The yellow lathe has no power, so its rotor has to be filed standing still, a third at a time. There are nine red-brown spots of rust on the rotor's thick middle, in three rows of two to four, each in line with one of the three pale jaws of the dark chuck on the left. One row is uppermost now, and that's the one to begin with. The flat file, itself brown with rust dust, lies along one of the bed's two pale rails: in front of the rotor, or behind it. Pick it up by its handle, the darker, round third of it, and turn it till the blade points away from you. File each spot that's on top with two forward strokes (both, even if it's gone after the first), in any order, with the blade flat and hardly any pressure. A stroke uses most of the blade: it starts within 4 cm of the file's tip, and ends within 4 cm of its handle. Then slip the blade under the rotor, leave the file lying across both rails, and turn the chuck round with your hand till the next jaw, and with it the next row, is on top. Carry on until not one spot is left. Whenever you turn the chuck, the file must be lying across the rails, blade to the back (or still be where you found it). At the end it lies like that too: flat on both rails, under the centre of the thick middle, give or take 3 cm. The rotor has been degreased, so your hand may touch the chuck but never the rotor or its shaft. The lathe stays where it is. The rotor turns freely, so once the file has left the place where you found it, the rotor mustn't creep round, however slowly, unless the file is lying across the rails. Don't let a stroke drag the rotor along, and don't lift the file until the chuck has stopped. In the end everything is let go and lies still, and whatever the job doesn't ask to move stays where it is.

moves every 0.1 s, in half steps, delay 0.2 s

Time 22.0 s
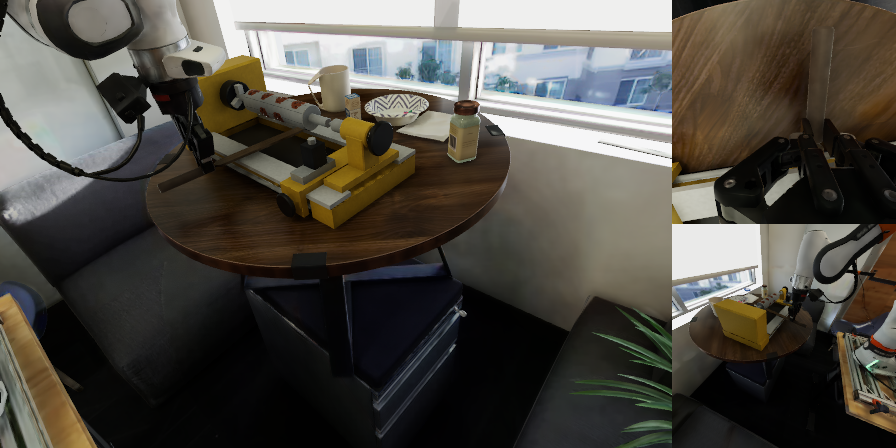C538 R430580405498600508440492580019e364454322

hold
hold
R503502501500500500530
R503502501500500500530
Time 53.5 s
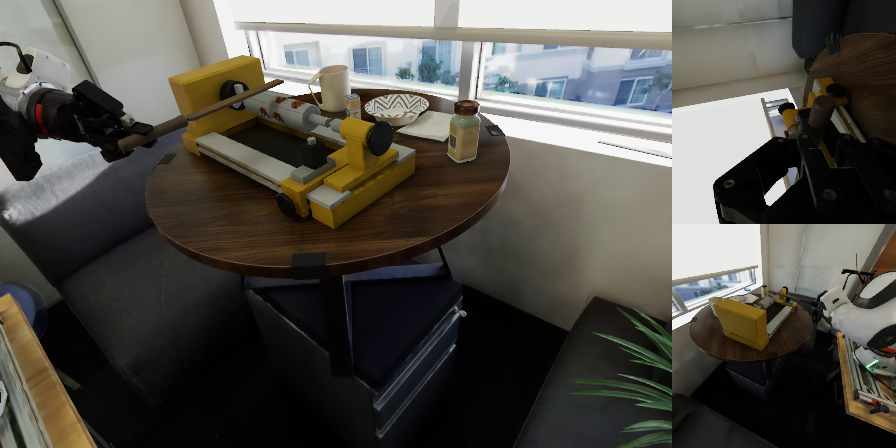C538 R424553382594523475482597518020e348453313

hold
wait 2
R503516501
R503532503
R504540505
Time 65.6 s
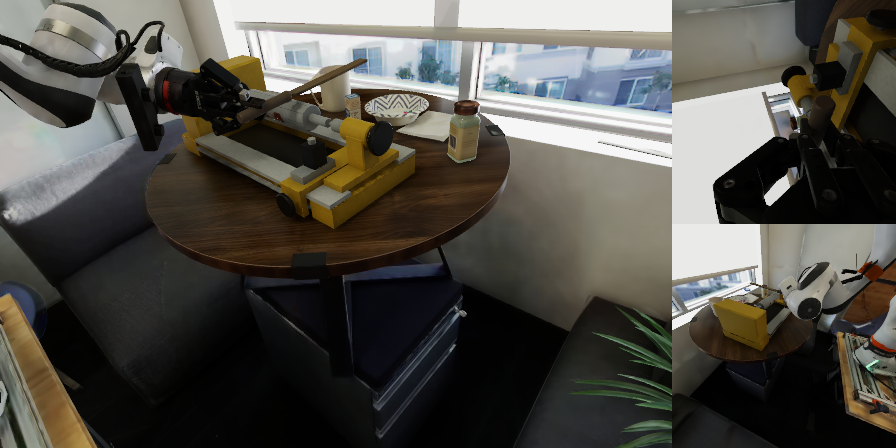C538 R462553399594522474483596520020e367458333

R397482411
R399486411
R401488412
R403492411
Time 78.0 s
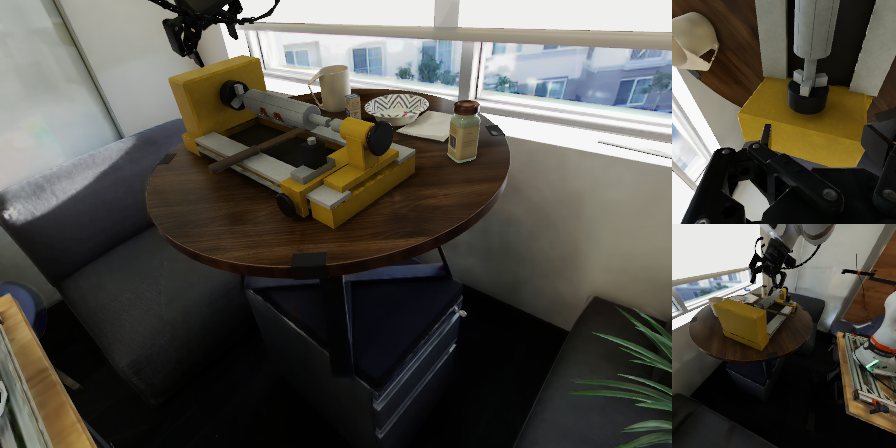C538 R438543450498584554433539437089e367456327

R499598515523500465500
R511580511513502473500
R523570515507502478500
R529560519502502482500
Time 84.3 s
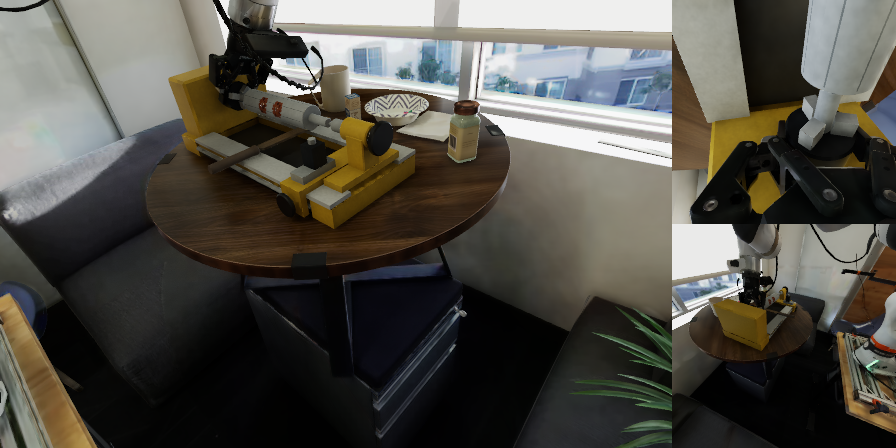C538 R435568458455589511433474430063e386483364

R502494499487506505490
R503494501488506502490
R503494501490506502490
R503494501490506502490
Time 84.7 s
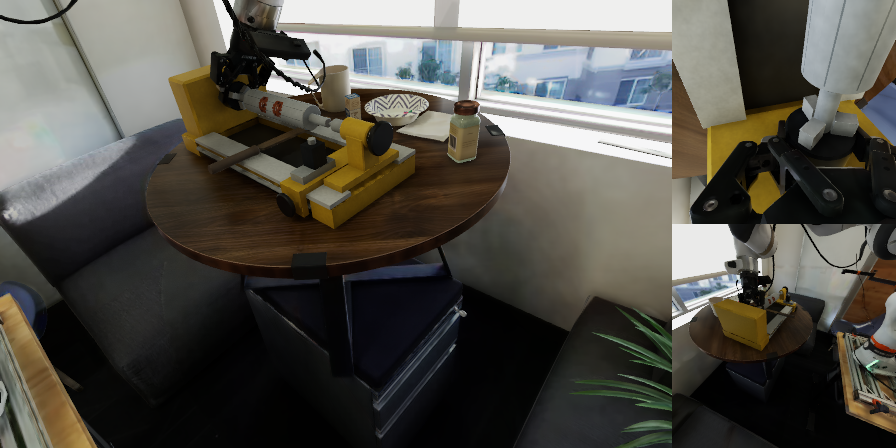C538 R435568458452588508434470431063e389487366

R503494501492506501490
R503494501494506500490
R503494501496508500490
R503494501497508499490
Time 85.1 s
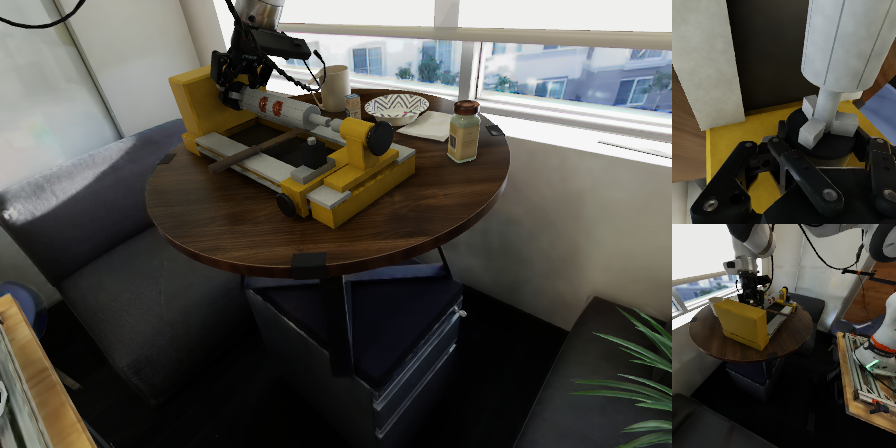C538 R435568458452587505435468432063e390488367

R501494502497508499490
R501494502498508501490
R501494502498508501490
R501494502498508501526
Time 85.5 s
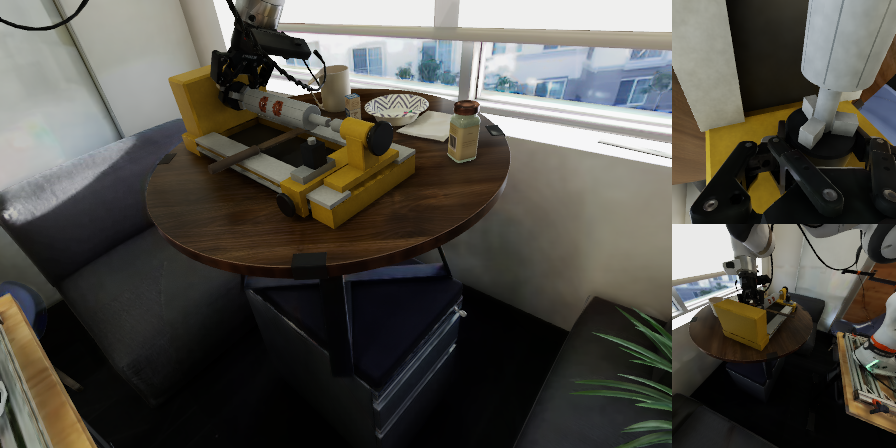C538 R435568458452588504435467432063e390489367

R501494502500508500526
R501494502500506500526
R498504494504498500516
R490516485507494497506
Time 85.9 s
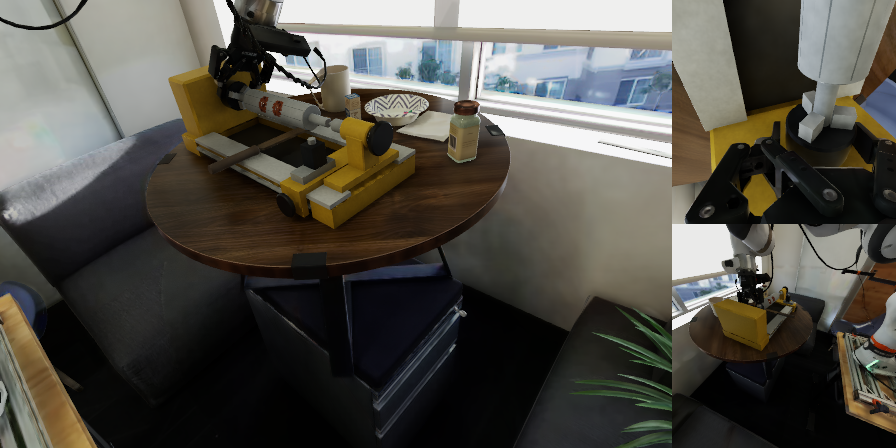C538 R436565459453588506430467436082e390488367

R484522476512494491500
R484520474521492481500
R479514469527492475500
R479510467533490468500
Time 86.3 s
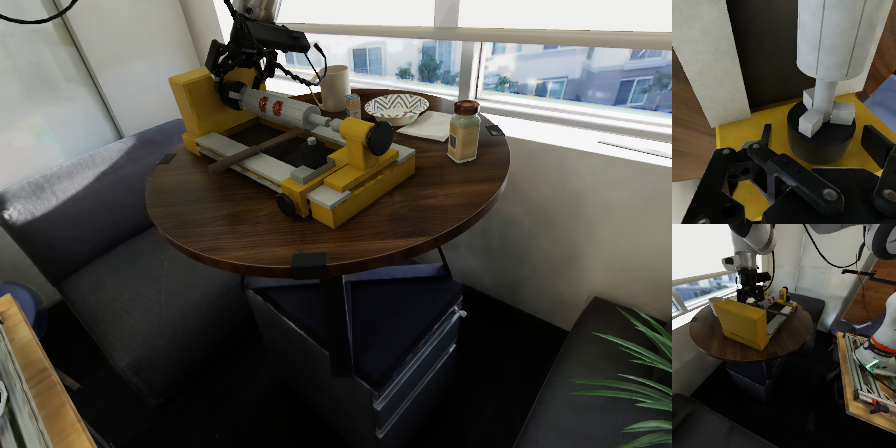C538 R437566460456589510429472436089e388484364

R481510462533490464500
R483512462534490461500
R484514463535490458500
R485514467535490457500
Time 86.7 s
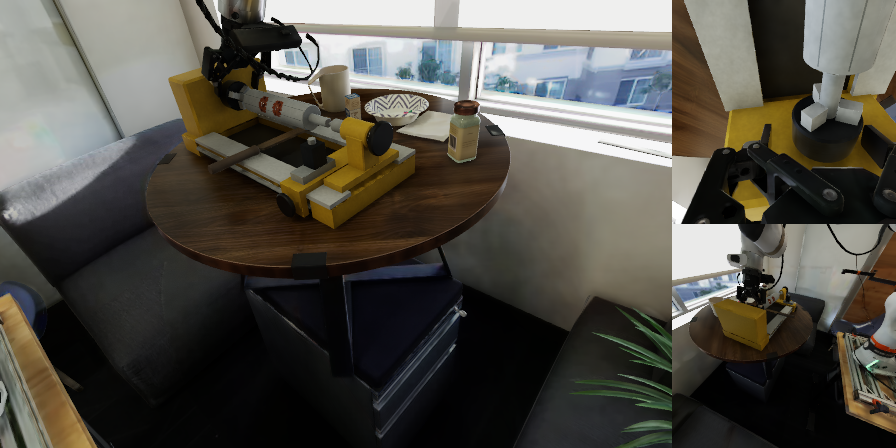C538 R437566461470592525425494434089e380474357

R485512472535490458500
R485510473535490458500
R488508475535490458500
R494508474533490457500
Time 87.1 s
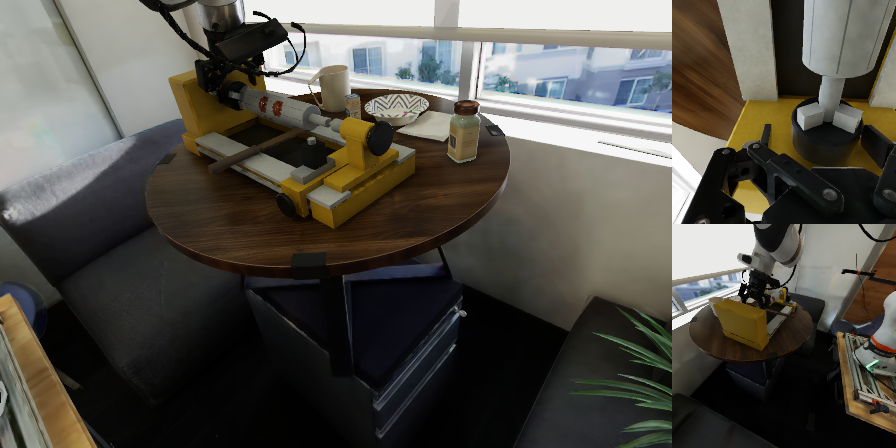C538 R437566462489590542427521435089e374466349

R499506475533490457500
R501504476529490459500
R506502476527490459500
R507504480522490462500
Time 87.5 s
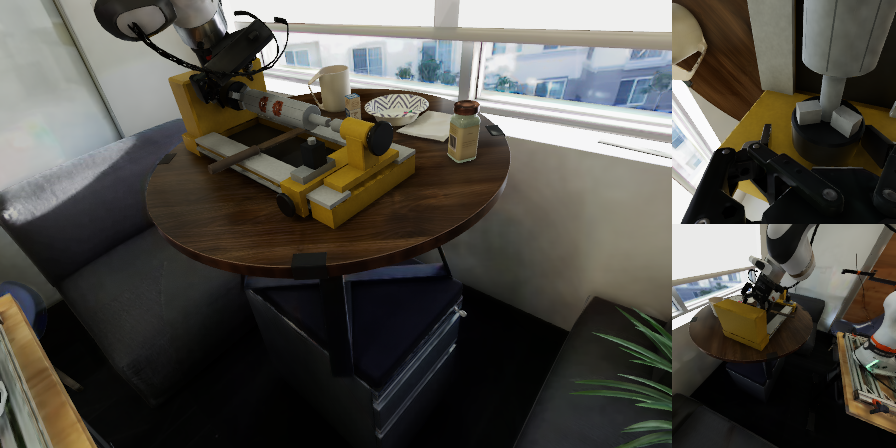C538 R437565462504581559432545442089e371462345

R509504486519492465500
R509508486514492469500
R508510488509492473500
R509508490505492479500
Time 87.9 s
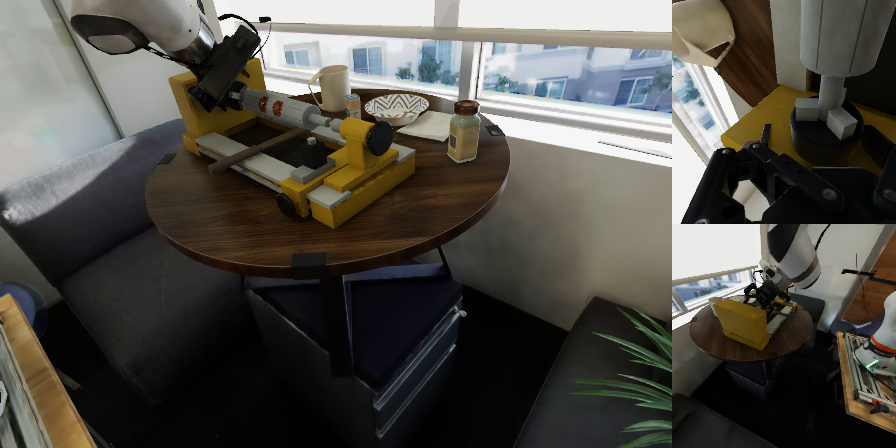C538 R437565462514571569439561449089e370462344

R512506491500492483500
R510506492501494485500
R510508492499494486500
R510508492499494486500
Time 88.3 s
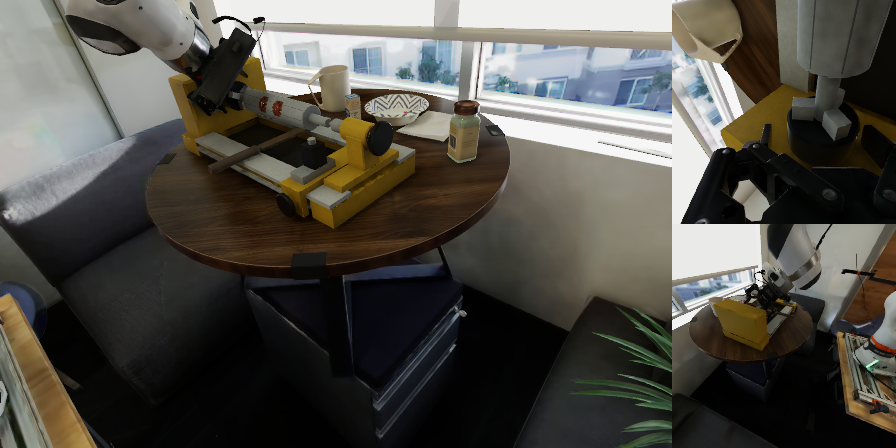C538 R437565462516570570442564450089e370462344

R508508493499496487500
R504508494501496491500
R503508497502496493500
R501508497502498495500
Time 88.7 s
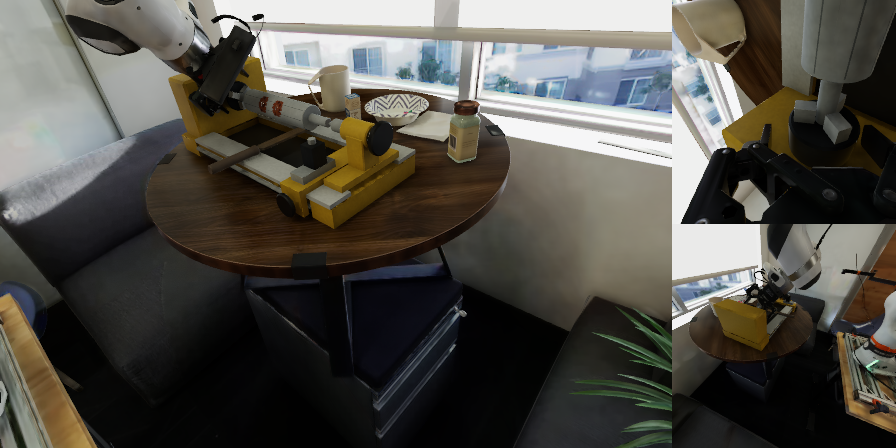C538 R438565461518570570445566448089e370462344

R501508497
R499506498
hold
R496500501502496495500
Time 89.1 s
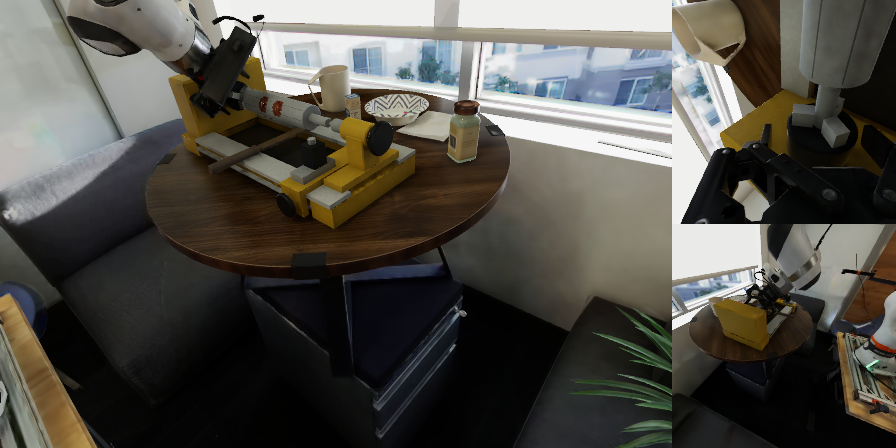C538 R439566461518570569445565448089e370462344

R496500501502496495500
R498500501503496497500
hold
hold
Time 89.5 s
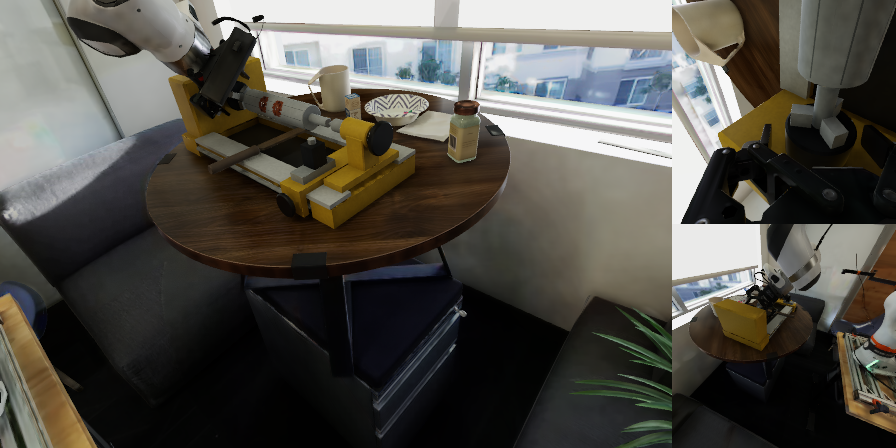C538 R438566461518570569445566448089e369462345

hold
hold
hold
hold
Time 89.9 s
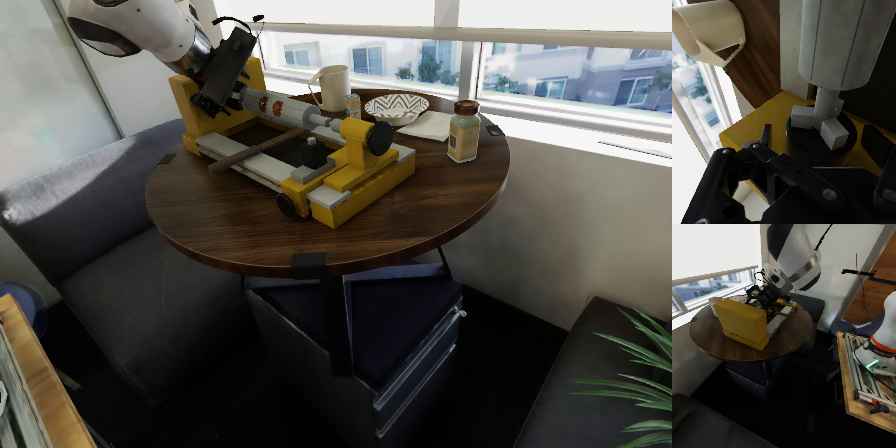C538 R438566461518570569446566448089e369462345

hold
hold
hold
hold
R500500500499498498460
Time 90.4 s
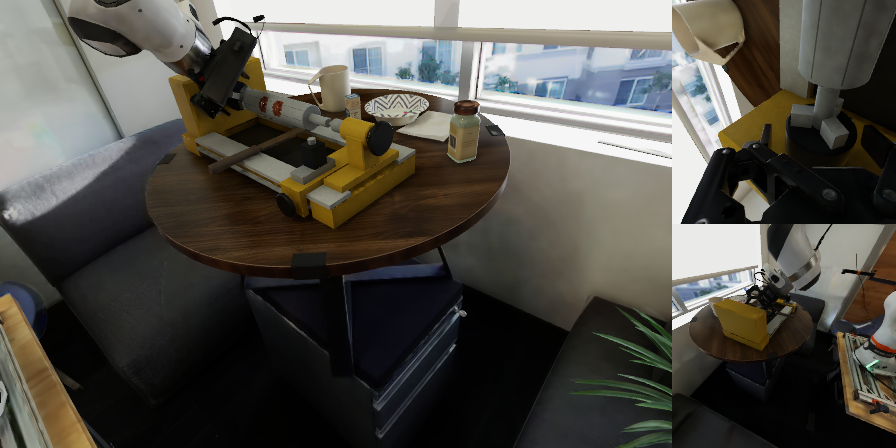C538 R438566461517570569446566448089e369462345

R500500500499498498460
R500500500498498501460
R500500500498500501470
R500500500494500507480
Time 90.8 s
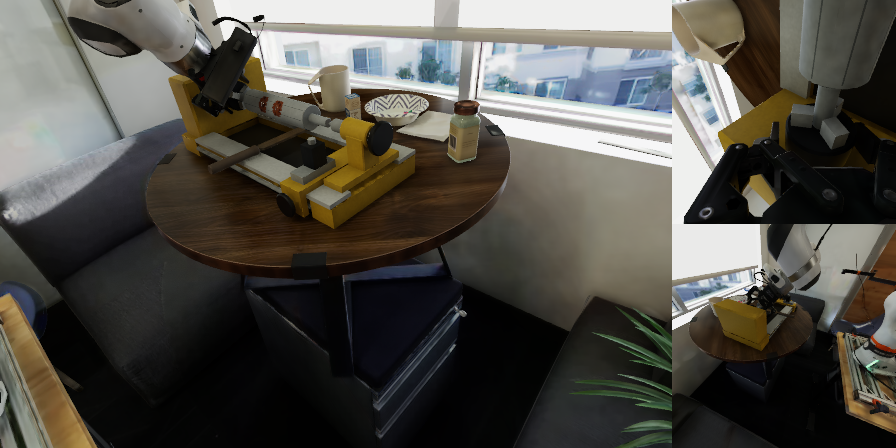C538 R438567461517570569447566447064e369462345

R500498500489502511481
R499500498481504522481
R499500496476508531481
R499500496470510538490
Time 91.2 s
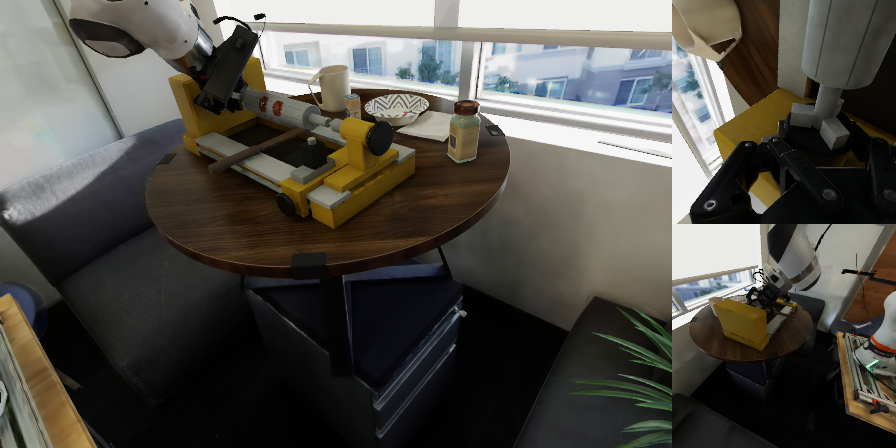C538 R438567461514574566447562442063e370462345

R498500494466510539490
R498500494465510542490
R498500494463512542490
R498498494461512543490
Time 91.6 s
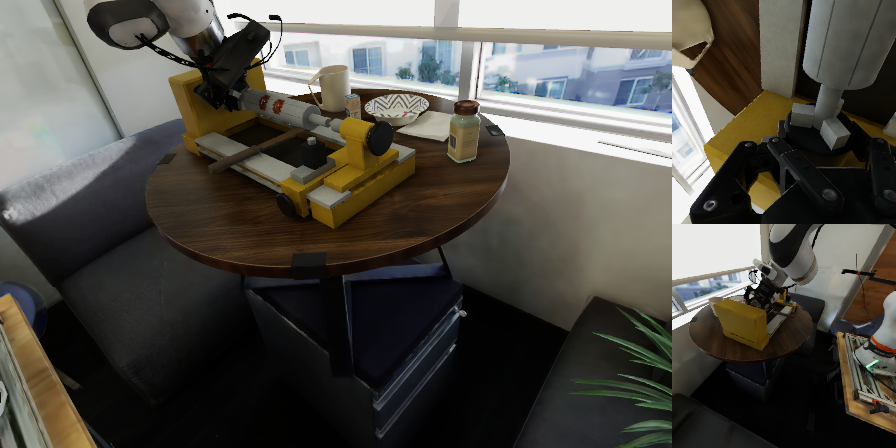C538 R437567460500585553439542433063e371463345

R498498494459512544490
R498498494457512545490
R498498494455512543490
R498498494455512543490
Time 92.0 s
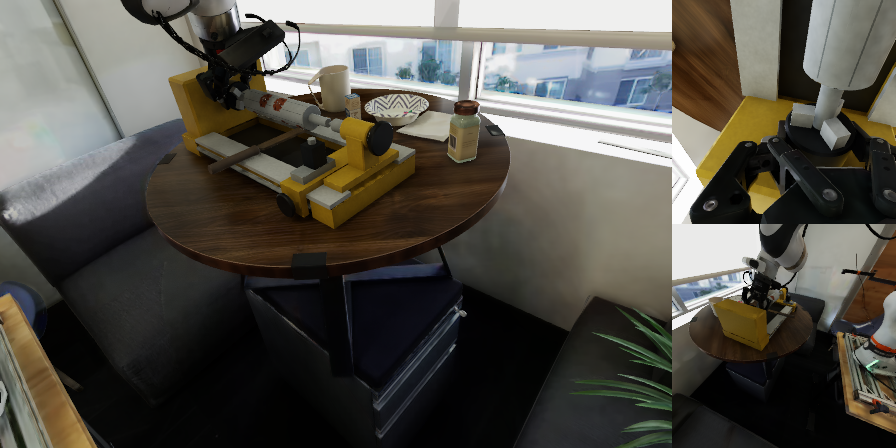C538 R437568460484591538434518428063e374467351

R498498494455512543490
R498496494456512541490
R498496494457512538490
R498496494460512535490
